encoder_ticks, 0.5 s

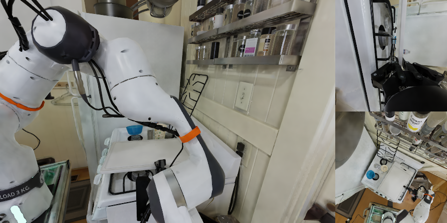R joints -15 42 -27 -116 70 75 -74, 457 -82 55, 18 96 -20, 4 20 98, 16. Camera 251 -533 467, 45 84 -32, 89 -46 5
1881,2523,1739,724,2839,2906,1206,16

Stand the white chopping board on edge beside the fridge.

1882,2540,1739,744,2841,2893,1203,0
